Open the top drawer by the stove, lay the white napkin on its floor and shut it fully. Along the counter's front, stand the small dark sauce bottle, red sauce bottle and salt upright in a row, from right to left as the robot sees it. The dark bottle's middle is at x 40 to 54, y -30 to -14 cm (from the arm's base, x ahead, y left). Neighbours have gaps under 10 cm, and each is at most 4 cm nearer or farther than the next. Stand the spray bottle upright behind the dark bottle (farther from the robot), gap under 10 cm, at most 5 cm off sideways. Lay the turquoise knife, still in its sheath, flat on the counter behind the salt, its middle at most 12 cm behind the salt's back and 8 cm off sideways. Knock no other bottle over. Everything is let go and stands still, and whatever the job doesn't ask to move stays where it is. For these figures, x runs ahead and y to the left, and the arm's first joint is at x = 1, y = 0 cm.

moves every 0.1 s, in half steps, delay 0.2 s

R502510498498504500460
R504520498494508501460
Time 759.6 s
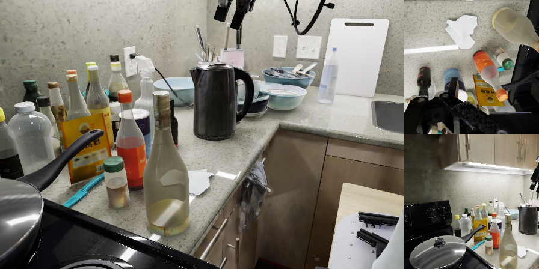C524 R511513408468594492457478412087e617449327

R509546493488520501460
R513568491482528504460
R519584488479536506460
R523592487477540507466
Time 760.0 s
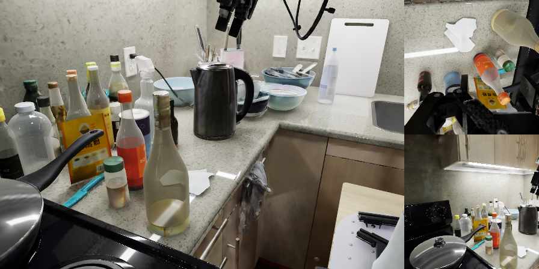C524 R512518407468594490452475416056e617449327

R519574490483534506476
R519572488483534506486
R519574486481536508495
R517562486483532508500
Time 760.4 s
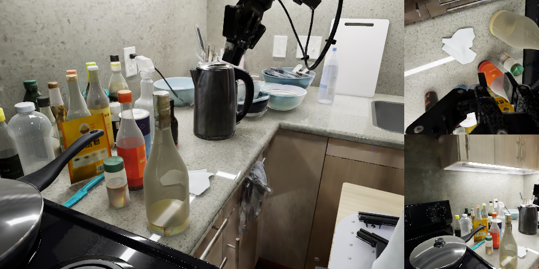C524 R515530406465593487440467427025e617449326

R519568486481534506500
R519572486481536506500
R515562488483532506500
R519570490483534506500
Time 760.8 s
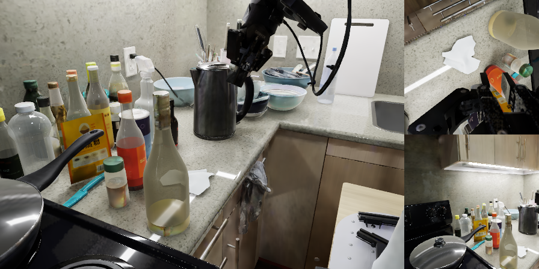C524 R517542404461590484430459442022e617449326

R519576490481538506500
R517566492482532504500
R519572490480534504500
R519576492478536504500
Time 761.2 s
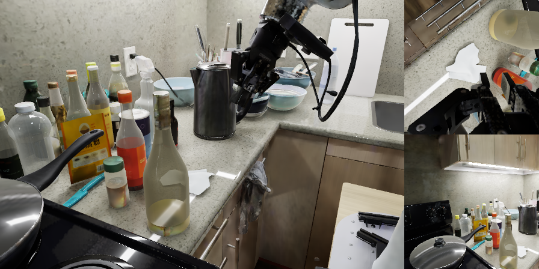C524 R519551402456588482424453456022e617449327

R515564494482532504500
R517572492480534504500
R515576490480536504500
R511566491482530504500
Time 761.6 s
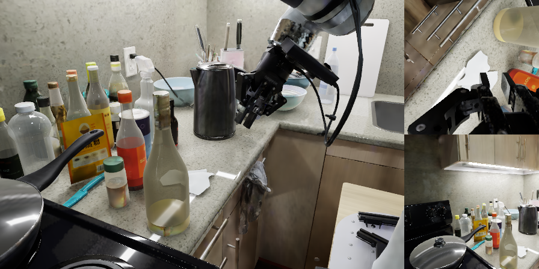C524 R522563400452585481418448475022e614448330

R511574491482530504500
R511580491482530504500
R509572493484526504500
R513580493484528504500
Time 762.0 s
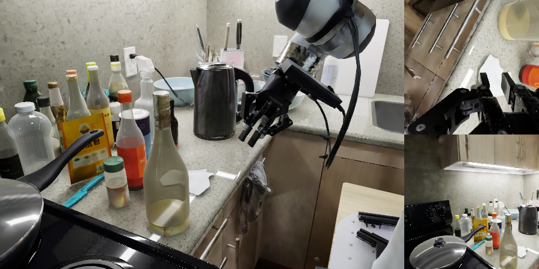C524 R524574398446582481417445495022e611447335

R513586494484530504500
R514582496486526504500e410492562
R514588498486526504500e376494564
R512594503486526504500
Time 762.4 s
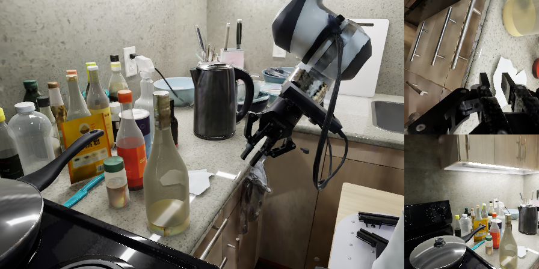C524 R525584396441579482419442511022e605446343

R509594507487526506500
R504600516490522505500
R500602522495518507500
R498600522499514506500
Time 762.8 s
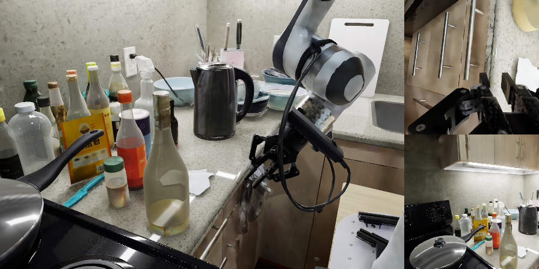C524 R527596393434574484425440529022e587446351

R502582522500510502500
R496572521504504504500
R490558519507502507500
R486548520507500511500
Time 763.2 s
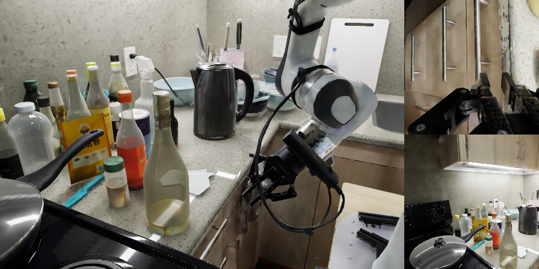C524 R526608393430571488431438537022e562452357

R488542519507500509500
R490534519507502509500
R492526517507502507500
R492520515505502508500
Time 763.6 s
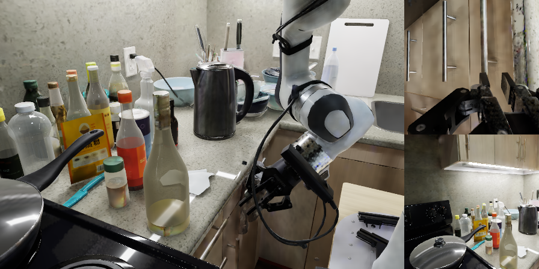C524 R525614394428568489433435535022e549459361

R489518513505502508500
R489518513505502508500
R489520513505502508500
R491514513505502508500
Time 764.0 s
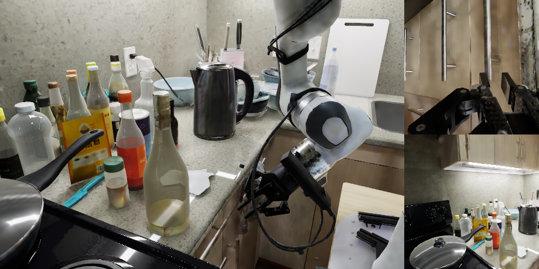C524 R524618395426566490435432534022e544464364

R493510513505502506500
R495506513
R495502511
R495500511
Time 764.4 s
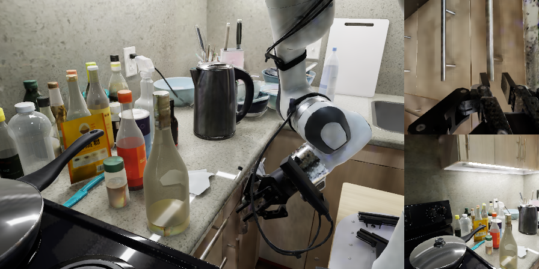C524 R523620395425566491436431533022e542466365

R495498509
R497498508
R499498506
hold
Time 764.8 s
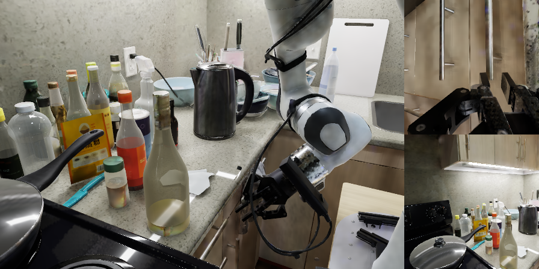C524 R523620396424565492436430533022e542467366

hold
hold
hold
hold
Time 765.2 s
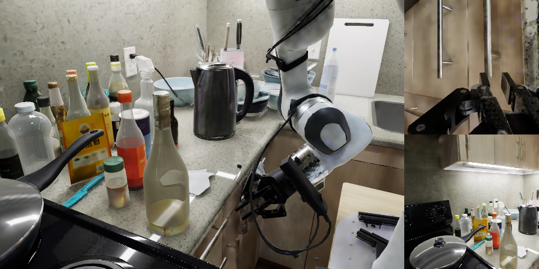C524 R523620396424564493437429533022e542467367

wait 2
R496504498500500504500
R492508499503500506500
R484518498508500515500
R477530496512498521500
R474540499513498525500
R476546499515498527500
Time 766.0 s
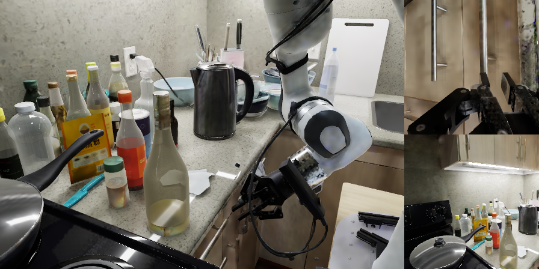C524 R520620396420560494441425531022e541469369

R476546501513500523500
R476542501510500519500
R478534500508498515500
R476526503507498511500
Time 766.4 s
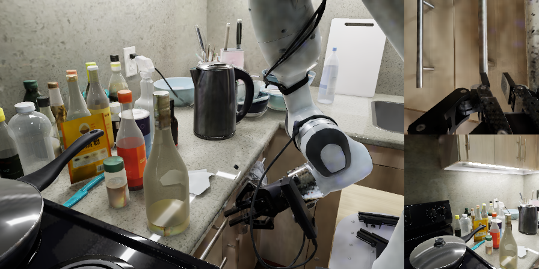C524 R515625395412548499454415525022e535480376

R484518504505498508500
R492512503
R500506502500500502477
R504502502500500500477
